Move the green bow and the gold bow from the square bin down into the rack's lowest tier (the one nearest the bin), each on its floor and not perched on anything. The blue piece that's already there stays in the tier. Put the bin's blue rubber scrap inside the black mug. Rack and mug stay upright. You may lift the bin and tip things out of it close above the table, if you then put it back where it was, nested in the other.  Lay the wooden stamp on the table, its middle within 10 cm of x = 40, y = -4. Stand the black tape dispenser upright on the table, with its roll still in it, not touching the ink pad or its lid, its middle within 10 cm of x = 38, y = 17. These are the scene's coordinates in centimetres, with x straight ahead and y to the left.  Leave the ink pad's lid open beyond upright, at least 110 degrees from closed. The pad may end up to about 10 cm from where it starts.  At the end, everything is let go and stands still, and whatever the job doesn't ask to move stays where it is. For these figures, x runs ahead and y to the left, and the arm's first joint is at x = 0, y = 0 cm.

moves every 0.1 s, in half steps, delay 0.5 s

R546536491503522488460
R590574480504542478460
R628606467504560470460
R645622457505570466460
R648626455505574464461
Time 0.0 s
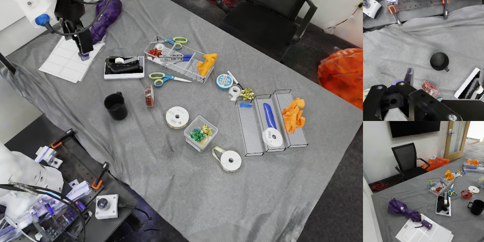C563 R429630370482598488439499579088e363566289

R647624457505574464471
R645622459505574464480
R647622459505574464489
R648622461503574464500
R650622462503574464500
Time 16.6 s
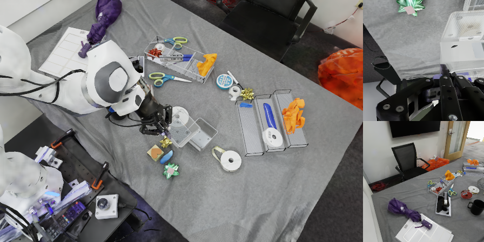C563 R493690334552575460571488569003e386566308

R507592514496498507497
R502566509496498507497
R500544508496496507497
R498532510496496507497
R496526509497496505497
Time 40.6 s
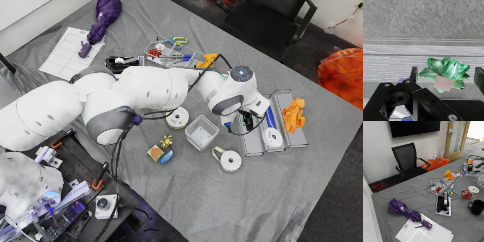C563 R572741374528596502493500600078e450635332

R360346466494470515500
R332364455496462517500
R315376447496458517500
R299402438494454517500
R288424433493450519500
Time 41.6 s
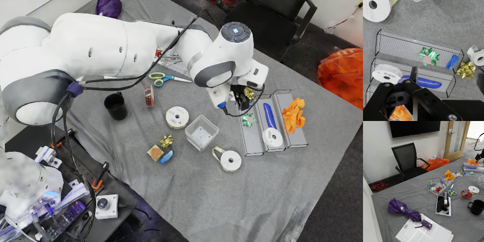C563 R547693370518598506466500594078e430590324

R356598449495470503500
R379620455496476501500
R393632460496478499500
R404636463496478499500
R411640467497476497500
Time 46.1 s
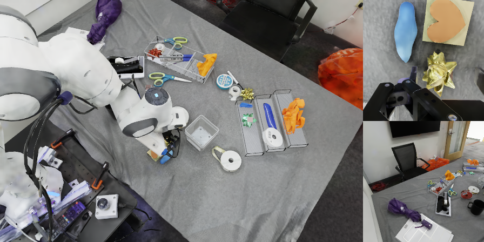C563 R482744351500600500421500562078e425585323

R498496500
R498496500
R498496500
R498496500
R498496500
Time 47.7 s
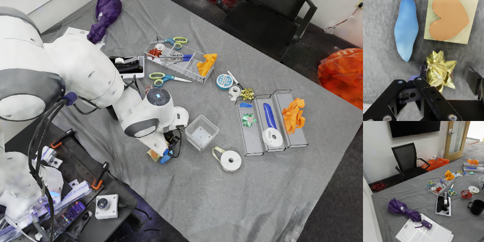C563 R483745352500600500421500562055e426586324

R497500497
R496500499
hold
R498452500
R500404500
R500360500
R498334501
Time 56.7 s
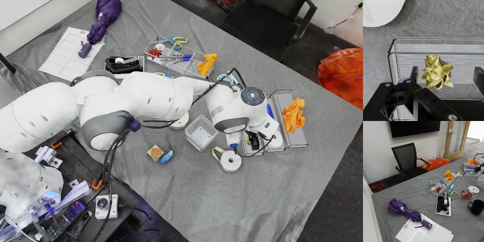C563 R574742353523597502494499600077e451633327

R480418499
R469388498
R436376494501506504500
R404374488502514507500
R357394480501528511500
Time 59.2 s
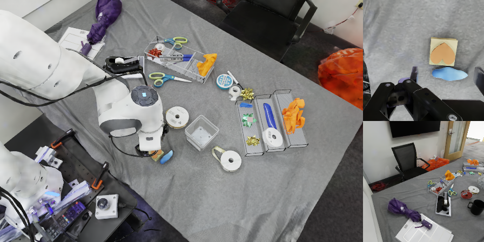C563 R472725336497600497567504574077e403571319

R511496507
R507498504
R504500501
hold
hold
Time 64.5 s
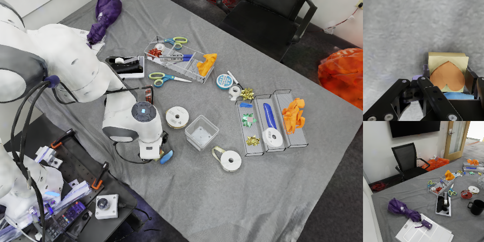C563 R473745338500600500569500572049e418582329

R500424502
R483416525500494500490
R462420552500488502490
R455444557501490504490
R444470564499488504490
R444488566497486503490
R442498572495484505490
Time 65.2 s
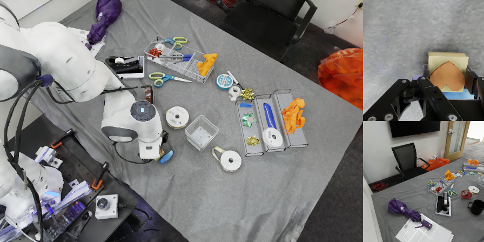C563 R474741337501600500568499573049e416580328

R457502555495488503490
R458502559495488503490
R457504563497486503490
R453504571497484503490
R460522560498488501490
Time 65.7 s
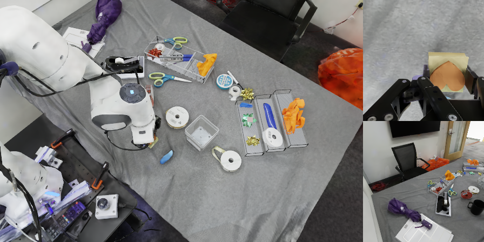C563 R467732349502600502561498579049e405574326

R470534546496494501490
R484544529
R497552514
R504552509
R509550506
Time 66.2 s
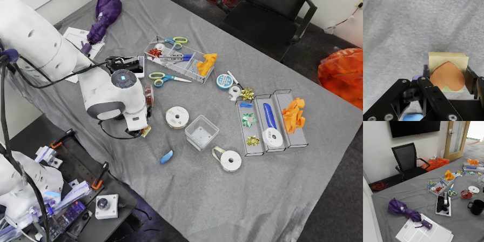C563 R459732360500600502552498585049e402574330

R513546507
R515542506
R515540506
R515538506
R515536508
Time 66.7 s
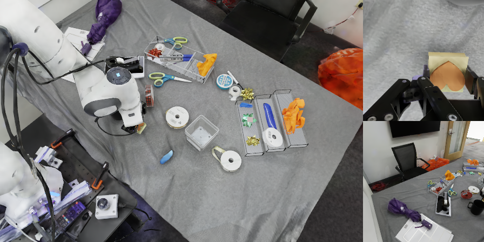C563 R454737364500600501550499587049e403576333

R515530508
R513526507
R513522507
R513520507
R511518507
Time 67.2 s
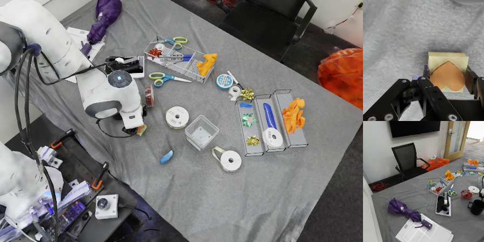C563 R454741364500600501551499586049e406579336

R511518505
R509516504
R508514502
R506508501
hold
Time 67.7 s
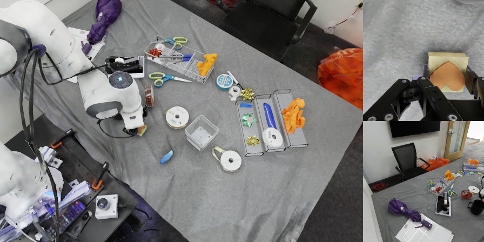C563 R455743365500600501551499586049e407580338

hold
hold
hold
hold
hold
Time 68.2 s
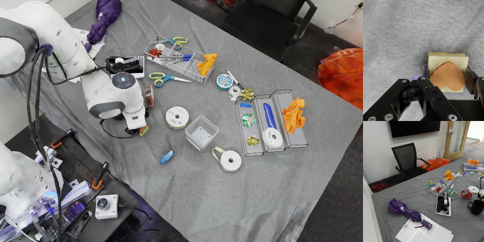C563 R456745365500600500551500586049e409582340

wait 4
R498498500500500500520
R498498500500500500520
R498498500500500500520
R498498500500500500513
R498498500500500500505
hold
hold
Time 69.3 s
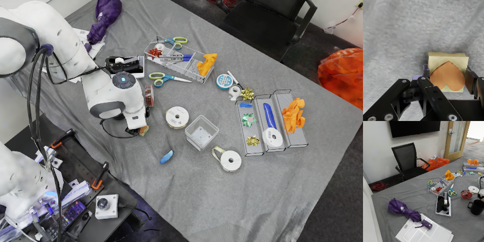C563 R456745365500600500551500586052e409582340

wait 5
R498446500
R498396500
R499360498500498502475
R494342499501498502475
R502372484504476509478
R515410467505452514488
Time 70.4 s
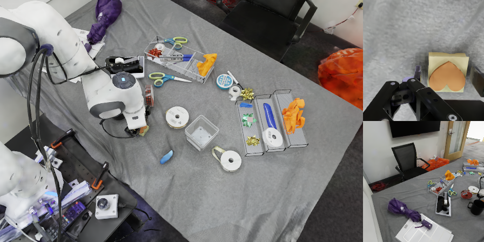C563 R456745365500600500551500586069e408581338

R534452449504432517500
R555482440501422519500
R569496439499418520500
R578502444497416520500
R586508446495416519500
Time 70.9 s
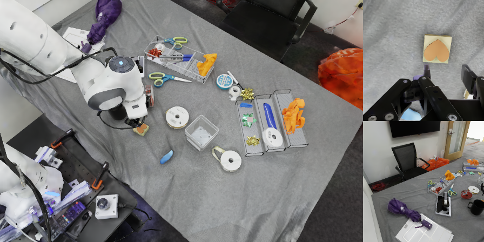C563 R460724365500600501544499590045e397571326

R591514445493414519500
R593524441489414520500
R597530436487414519500
R600542433483412518500
R602550431483412516500
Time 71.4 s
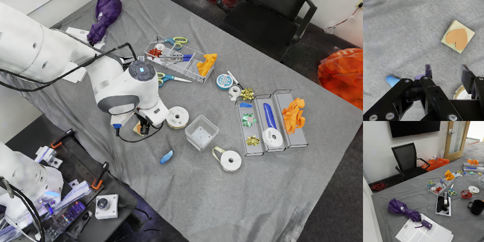C563 R467718354489599501497499600044e399570319

R578544452484436513500
R553534472487462509500
R532522488490482506500
R521512497493490504500
R517506496493494502500
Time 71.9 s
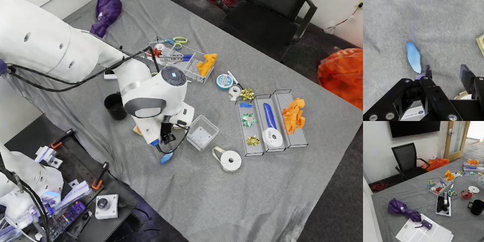C563 R481719343482598490446498584044e408575324

R516506494493496502500
R514506495493498502500
R509508496
R507508498
R502504499
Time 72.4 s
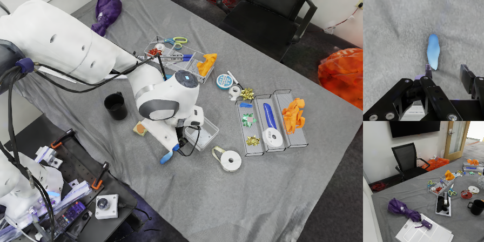C563 R487723339481597483430498571044e414580329

hold
hold
R498496501
R498496501
R498496501
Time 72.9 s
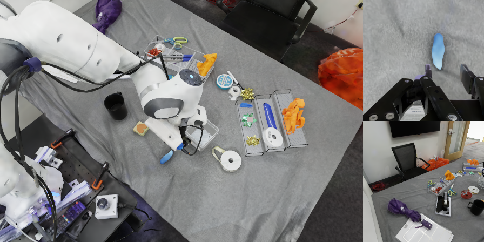C563 R489724338480596480428499570044e416581330

R498496501
R498496501
R498496501
R498496501
R495522497
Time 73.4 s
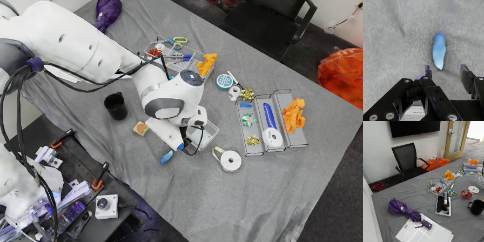C563 R490725338480596480429500570044e416582330

R492548492502498499500
R492548492
R496564491
R500570492
R503572495
R503558497
R504554499
R508546502
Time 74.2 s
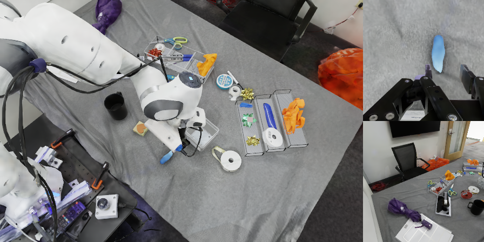C563 R488727337479596479429500570044e417582331

R510544502
R510542502
R512540501
R512540501
R512540501
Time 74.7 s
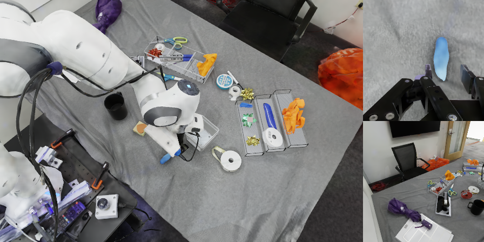C563 R487736336480595478429501570044e421586333

R514536503
R514530503
R514526503
R514522502
R512520501
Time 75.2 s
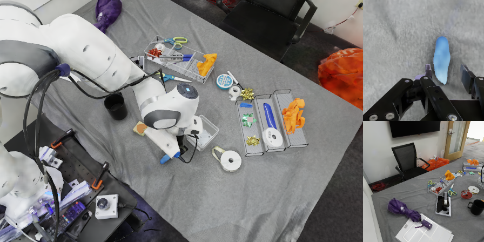C563 R487740336480596479429501571044e423588334

R512518501
R512518501
R510516501
R506512500
R504508501
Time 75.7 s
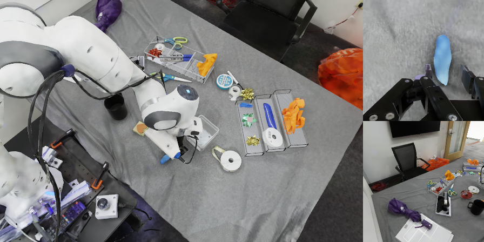C563 R487742336479595479429501570044e424590335

hold
hold
R500496502
R498496500
R498496500
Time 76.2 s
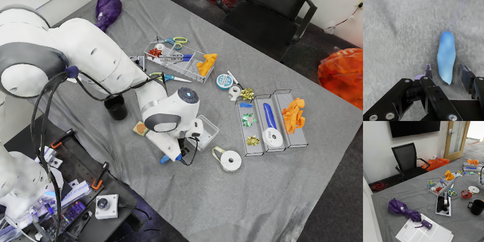C563 R488744336481596481428500570044e425591336

R496496499
R496496499
R496496499
R496496499
R496496499
R496496499500500500460
R496496499500500500460
R496496499500500500460
R496496499500500500469
R496496499500500500478
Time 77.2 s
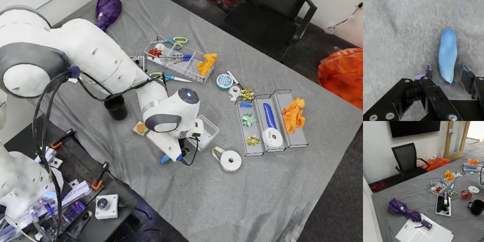C563 R489744336481596481428500570044e425592336

R496496499500500502486
R496498499500500502486
R498498500498500501486
hold
hold
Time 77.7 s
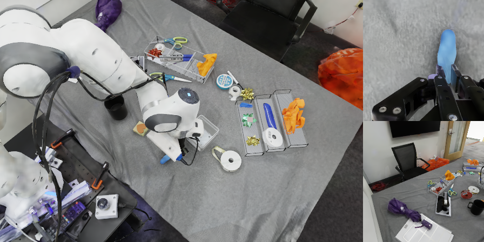C563 R489744336481596481428500570015e425591336

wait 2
R500452500
R502404500
R494368507503492497490
R483350516505488495490
R455358530515468491490
R431374542522450487490
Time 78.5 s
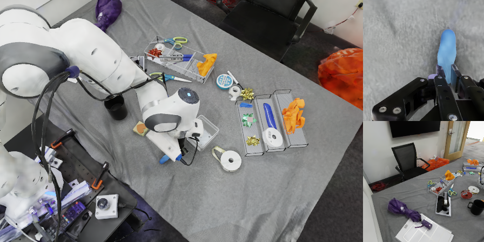C563 R488744336480596481428499570015e424590335

R414392552528436487490
R409402557531428483490
R408418561536426482490
R409428564536424482490
R409444566538424489490
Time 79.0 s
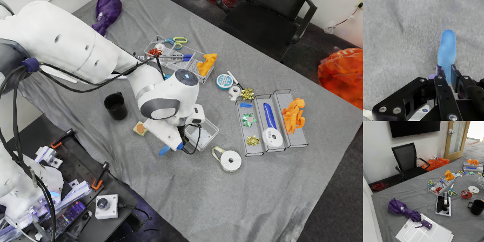C563 R487722340484597482422499562015e413579328

R410456568539424493490
R411472574540426498490
R415484575541426500490
R417492576539428500490
R419496574539428500490
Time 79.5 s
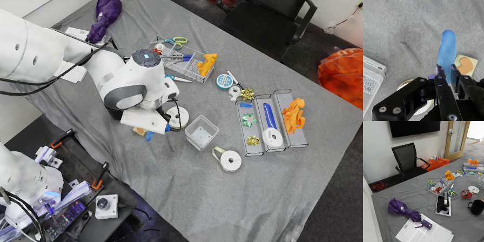C563 R472706351495600495403496523014e394567312

R421498575539428502490
R421496577538428504490
R421496577535428509490
R416496578531428516490
R417494582530428520490
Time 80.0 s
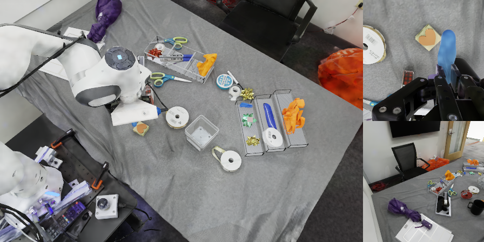C563 R453702364489598515404493475014e384565302

R422496585528428520490
R461502564520450511490
R493510542509472504490
R517514523504488501490
R524510512
